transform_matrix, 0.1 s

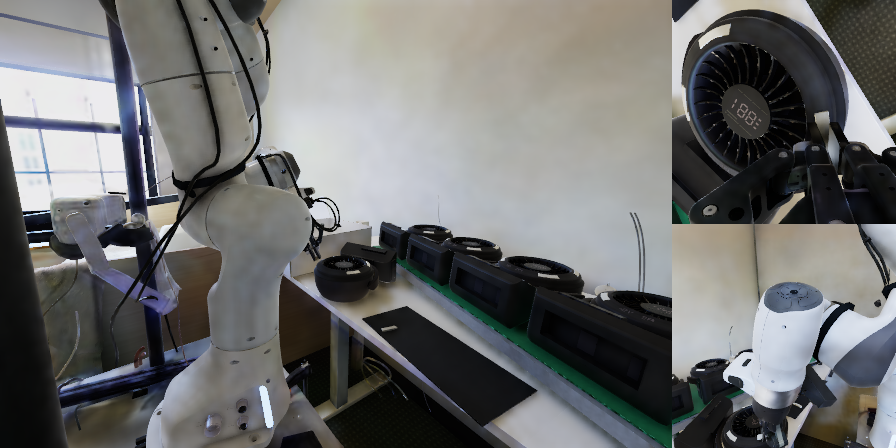R 267 290 122, 38 -23 -90, -77 46 -44, 11. Camera -75 -438 381, 48 85 -20, 87 -49 1
matrix: -0.514 -0.771 0.376 0.267 -0.858 0.463 -0.225 0.290 -0.001 -0.439 -0.899 0.122; gripper: 0.011

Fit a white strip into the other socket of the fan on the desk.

matrix: -0.508 -0.772 0.381 0.268 -0.861 0.455 -0.227 0.291 0.002 -0.444 -0.896 0.120; gripper: 0.000
